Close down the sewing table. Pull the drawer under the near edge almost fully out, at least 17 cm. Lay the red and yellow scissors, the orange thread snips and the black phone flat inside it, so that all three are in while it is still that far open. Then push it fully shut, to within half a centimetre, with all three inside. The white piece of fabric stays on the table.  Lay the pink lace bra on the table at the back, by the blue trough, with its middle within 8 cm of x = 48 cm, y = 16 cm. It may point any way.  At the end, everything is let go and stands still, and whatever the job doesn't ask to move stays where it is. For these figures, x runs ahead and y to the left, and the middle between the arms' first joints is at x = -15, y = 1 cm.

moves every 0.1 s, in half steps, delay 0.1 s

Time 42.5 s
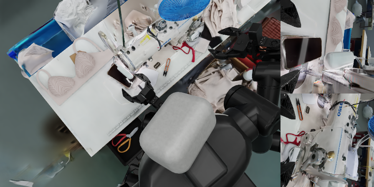C580 R578723351430557543551498586093e617707242 L480762314430538561564495576092e499720194

hold
hold
hold
hold
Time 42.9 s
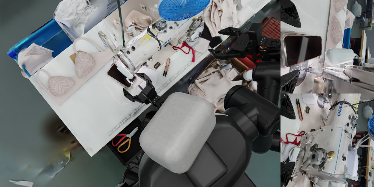C580 R578723351430557543551498586093e617707242 L481762314430537561564495576092e497721195

L500504500495502497500
L500506500492504494500
L498504504486506488500e461504504
L495510504479510484500e451504510
L494498511481512485500
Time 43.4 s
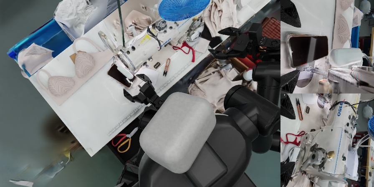C580 R578723351430557543551498586093e617707242 L482765314436549559567498574092e494721196

L494500506481508485500
L493506505488504489500
L493510505493500492500e475498516
L496520503495500493500e474498515
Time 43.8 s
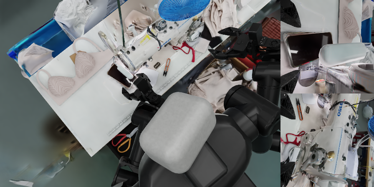C580 R578723351430557543551498586093e617707242 L482767314444561556571500571092e490721198

L493520505495502497500
L499514502496502498469
L499504502500500500469
L499498502500498500474
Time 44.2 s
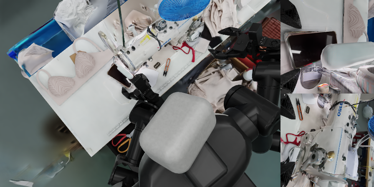C580 R578723351430557543551498586093e617707242 L481770315446564554571500570083e487721200

L500500500500500500483
L500500500500500500483
L497500501500500500483
L500488500
L501476498
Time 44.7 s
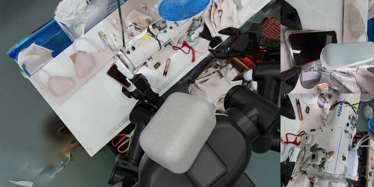C580 R578723351430557543551498586093e617707242 L481770315446564554571500570079e487721200

L503468499
L500468500e482498504
L500480500e484498505
L500486504
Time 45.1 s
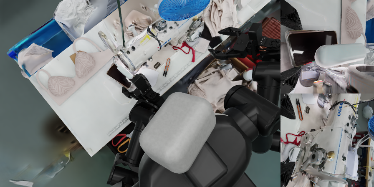C580 R578723351430557543551498586093e617707242 L482766314446565554571500571079e485721200

L503494504
L501496503
L501496503
L501496503
L499496502
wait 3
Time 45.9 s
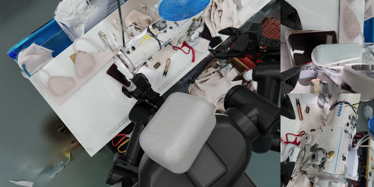C580 R578723351430557543551498586093e617707242 L482765314446564554571500570079e483721200

hold
L490494488498508499490
L483488477496516498490
L464480453496530495490
L455472435494540494490
L454470403496534500490
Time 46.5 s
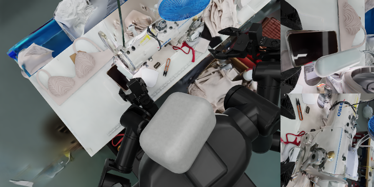C580 R578723351430557543551498586093e617707242 L479763308459568561582499557079e473719191

L473472384496528500490
L503486366494526499490e445444369
L509486364496522500490e457432368
L518492360493520496490
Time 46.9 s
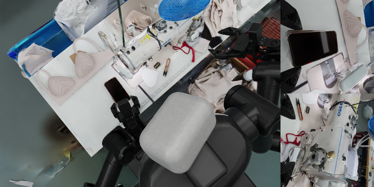C580 R578723351430557543551498586093e617707242 L476757285472570566592500539079e456709169

L517492362492522498490
L527498365494518499490
L536506363492512498490
L560518362487502495490e498420436
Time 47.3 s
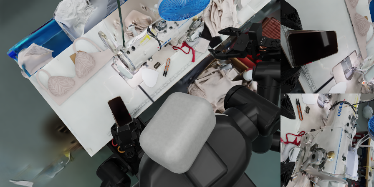C580 R578723351430557543551498586093e617707242 L480755259481571567596500527079e447689148

L567524366485494494490e524448442
L549518417490494493490
L523512465493500496490
L500504496
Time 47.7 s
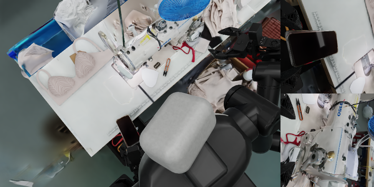C580 R578723351430557543551498586093e617707242 L489758240482576562596500529079e448679139

hold
hold
hold
L505502482
L511502467498498499490
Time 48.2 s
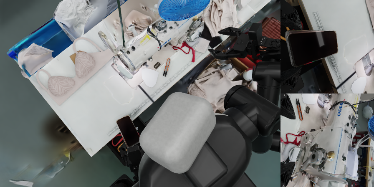C580 R578723351430557543551498586093e617707242 L489758239482576562596500528079e448678138

L523520431495498497490
L528530409495496497490
L520566415481484492490
L503588438471470487490
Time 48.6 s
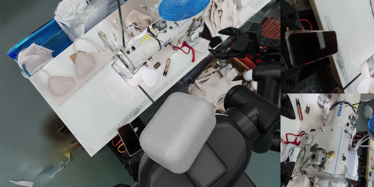C580 R578723351430557543551498586093e617707242 L492762227480578559594499533079e449675136

L486584488478468491490
L480578517484472496490e571564499
L484560548497482501490e571566506
L487544568506490506490
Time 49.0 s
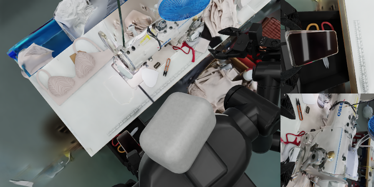C580 R578723351430557543551498586093e617707242 L491779224476587543586499551079e459685135

L485534571511494508490
L482528568513496509490
L480526559513498509490
L474524557515498510490
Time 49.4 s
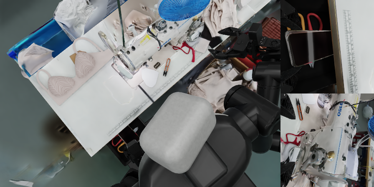C580 R578723351430557543551498586093e617707242 L487785238469582549584500554079e469695139

L473524556515496510490
L473524556515496510490e538532522
L473524556515496510490e540530523
L468526551515496510490
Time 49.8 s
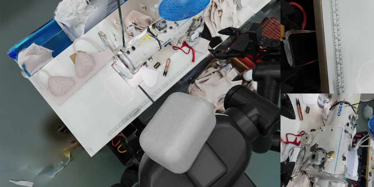C580 R578723351430557543551498586093e617707242 L482789250462573557583500556079e474701144

L474528541511504508490
L481530528508512506490
L486530518504514505490
L489530512504514505490
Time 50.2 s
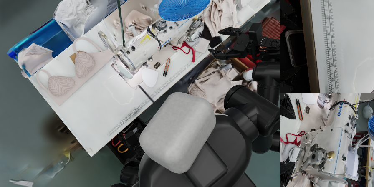C580 R578723351430557543551498586093e617707242 L477794258461566564585499552079e476705148

L494518506503510504490
L498510499
hold
hold
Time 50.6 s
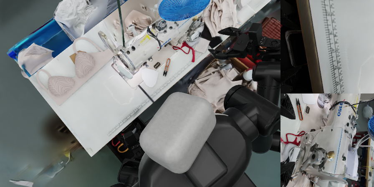C580 R578723351430557543551498586093e617707242 L476797260463564567588500548079e475706150

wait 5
L500500500500500500514
L500500500500500500512
L500500500500500500510
hold
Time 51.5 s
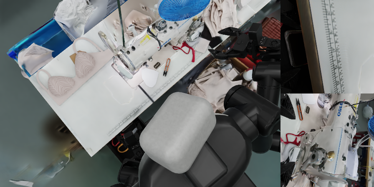C580 R578723351430557543551498586093e617707242 L476797260463564567588500548088e475706150

hold
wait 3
R490510493498506499500 L507492488
R479518484495514497500 L514482478
R456536468491524495490 L527466458
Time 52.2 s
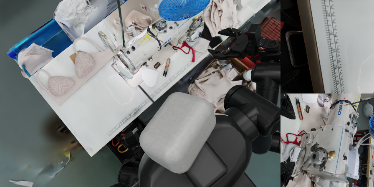C580 R577724351432558545555499584093e616706240 L477796258463564567588500548090e474705148

R439548456489532494490e501466426 L534454444
R419562439485538494481e527444424 L531440437499502497500
R414576423480542491486 L523430440499506497500
R403578419480546491481 L507406445501512498500e449418448
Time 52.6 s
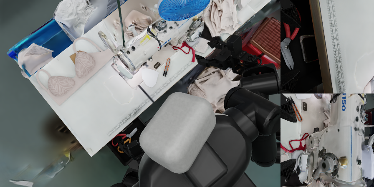C580 R567735344448564557575501566079e615702229 L482786248464564568588500547090e471696140

R398582414478550491487 L496392444500516500500e425400453
R391588411476556490481 L472406429504512502500
R382594406474562489486e450540517 L458428412507510504500
R382596419473562488483e442558546 L449468391506506506500
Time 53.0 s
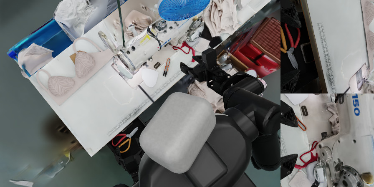C580 R554746335468571563590503543058e613701226 L479767235470562572592499539090e457678133

R381596430470562489489e424572566 L443494386508500506500
R399582451472552489490e423570572 L440512378508498506500
R417566469476540490494e428562572 L439512380508498506500
R443538483485520494500e462538559 L445510391506500506500
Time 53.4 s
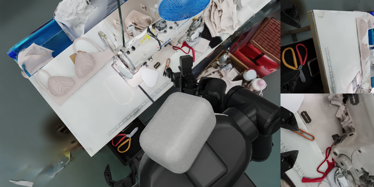C580 R541759329492579560599501511044e605709233 L468763214468555577592499540090e447666133

R470510497 L451508404506500506500e521488482
L464506431e526494482
Re527500526 L473506449500498504500
Re527498526 L484502478
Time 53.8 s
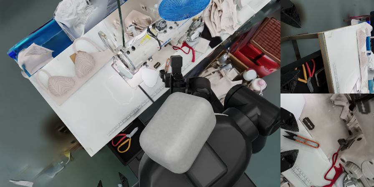C580 R535762328496582557600501506042e601713240 L460765197466551579592499540090e449664131

L495502493
hold
hold
hold
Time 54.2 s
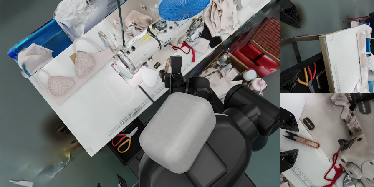C580 R535762328496582557600500507042e604713242 L458765195466551579592500540090e450664130

hold
hold
hold
hold
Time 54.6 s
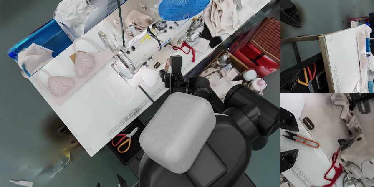C580 R535762328496582557600500507042e605713243 L458765195465550579592500540090e450664130

hold
R499502502
R500504504
R501504507e526498532
R500504509e530498541
R501504507
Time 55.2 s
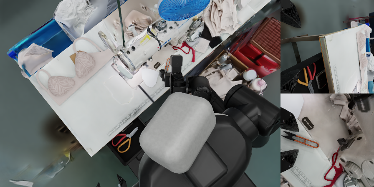C580 R535763329496582557600501506042e606713246 L458765195465550579592500540090e450664130

R498504504
R499506506
R499506506e517498527
R500504509e520496531
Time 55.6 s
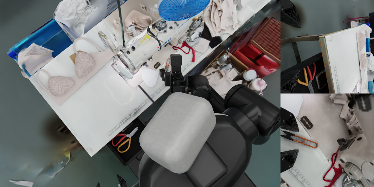C580 R535764330496582557600500506042e608713249 L458765195465550579592500540090e450664130

R501504507
R500504504
R499504506
R498504508
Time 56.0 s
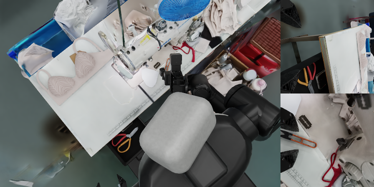C580 R535764331496582557600500507042e611713253 L458765195465550579592500540090e450664130

R500504509e509498516
R501504507e511496517
R502506505
R500506504
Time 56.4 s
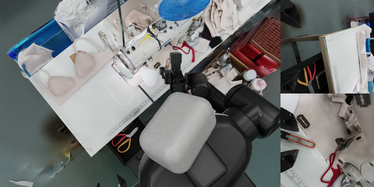C580 R535765333496582557600500506042e611713255 L458765195465550579592500540090e450664130

R499506506
R499506506
R500504504
R500504504
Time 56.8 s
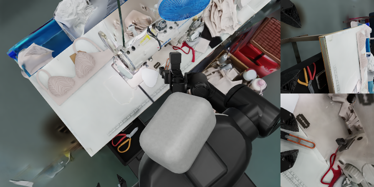C580 R535766333496582557600500507042e611713256 L458765195465550579592500540090e450664130

R500506504
R500508504
R501506503e508498511
R499506502e508498511
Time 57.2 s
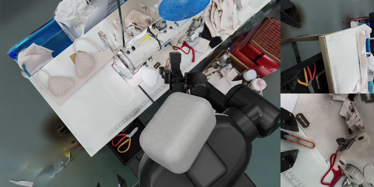C580 R535768334496582557600500506042e611713256 L458765195465550579592500540090e450664130

R499506502
R499508502
R498506504
R499506502
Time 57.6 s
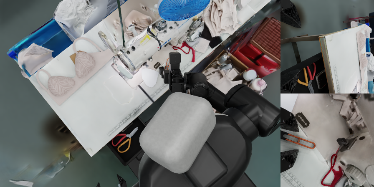C580 R535769334496582557600500506042e612713257 L458765195465550579592500540090e450664130

R499506502
R500506500
R500508500
R501510498
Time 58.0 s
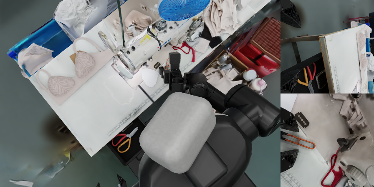C580 R535770335496582557600500506042e612713257 L458765195465550579592500540090e450664130

R500500500
R500500500500500500500
hold
hold
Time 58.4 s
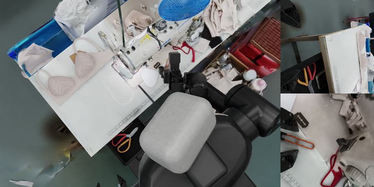C580 R535770335496582558600501506042e612713258 L458765195465550579592500540090e450664130

hold
R500500500
R500498500500500500465
R500498500500500500465
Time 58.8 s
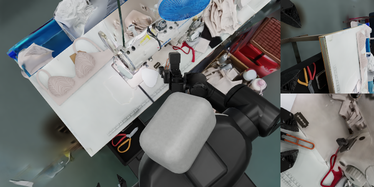C580 R535769335496581558600501506037e612713257 L458765195465550579592500540090e450664130

R499500497500500500474
R499502497500500500490
R499502497500500500490
R499502497500500500490
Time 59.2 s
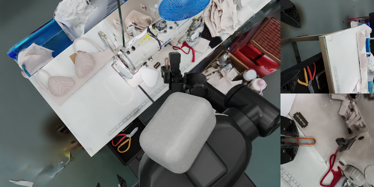C580 R535769335496581558600501506018e612713257 L458765195465550579592500540090e450664130

R499494497
R500488496
R501482498
R501478503
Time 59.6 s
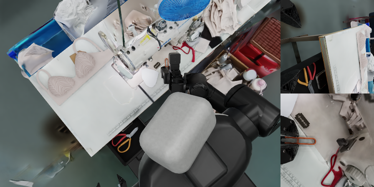C580 R535768334496582558600500507018e612713257 L458765195465550579592500540090e450664130

R502484505
R502490505
R503494506
R503494506
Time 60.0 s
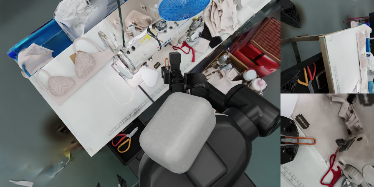C580 R535767334496582558600501506018e612713257 L458765195465550579592500540090e450664130

R502494505
R502494505
R502496505
R501498503
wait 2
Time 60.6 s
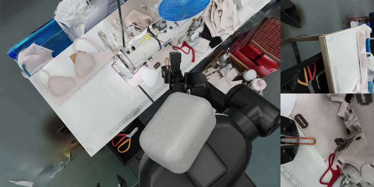C580 R535766334496581558600501506018e613712257 L458765195465550579592500540090e450664130

R499496493499492502490
R500492484499484502490
R500486466501468503490
R498480453502456505490
R497480442503448504490
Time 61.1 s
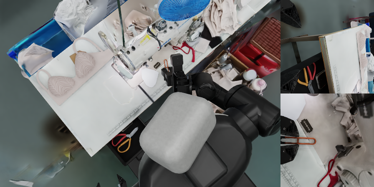C580 R534764330484581557597503523018e621707259 L458765195465550579592500540090e450664130

R493482437503442504490e582430525
R483488434502440505490e568432534
R477492440503442504490
R468498440503440504490
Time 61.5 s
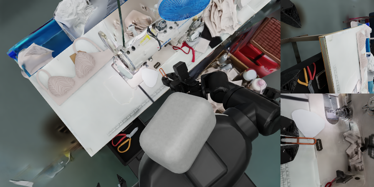C580 R530760317458578546579507561018e636694266 L458765195465550579592500540090e450664130

R461500441503440506490
R460502438502440505490
R460504438502438505490
R458502443503438506490
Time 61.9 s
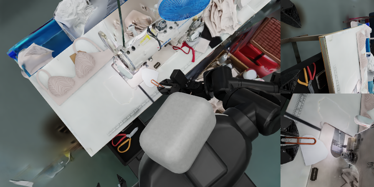C580 R521759305439575524545508589018e640685280 L458765195465550579592500540090e450664130

R459502444504440505490e482494560
R458502443503442506490e472506553
R456502443503442506490
R458502443503440506490
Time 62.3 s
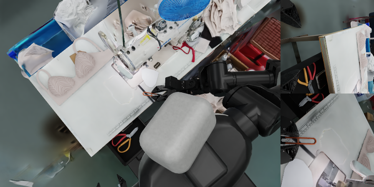C580 R512759292430572496502507600018e636684292 L458765195465550579592500540090e450664130

R455500444503440506490
R456500447503440506490
R455500444502440508490
R462502444502440508490
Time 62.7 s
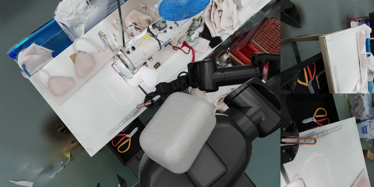C580 R504759280435569467459504591018e627689301 L458765195465550579592500540090e450664130

R467504442503440506490
R470508428501446503490
R471510414500450500490e419552502
R485514388496458495490e425554487
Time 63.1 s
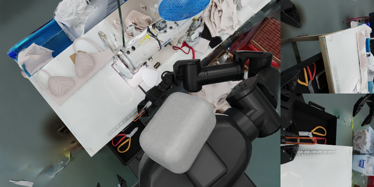C580 R498761266452568444425502567018e613697306 L458765195465550579592500540090e450664130

R495518373495466493490
R508534370495466488490
R508544378496464486490
R505572419508478486490
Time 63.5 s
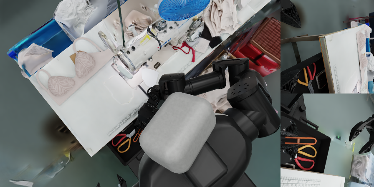C580 R497766242472568432411508545018e598706302 L458765195465550579592500540090e450664130

R499590452519492490490
R501592478522496489490e460526465
R501582485522496489490e459522467
R500570491516498491490
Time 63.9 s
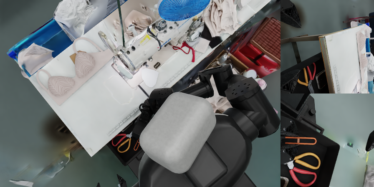C580 R497783234482578440409510540018e587712297 L458765195465550579592500540090e450664130

R502558492513498493490
R501548498512498495490
R502540496507498495490
R501522498
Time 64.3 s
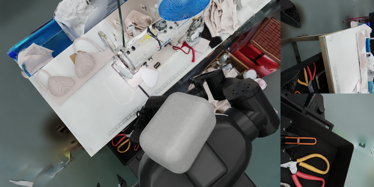C580 R497794233487584448409510540018e582714294 L458765195465550579592500540090e450664130

R500508500
hold
hold
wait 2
R500500500502500501514
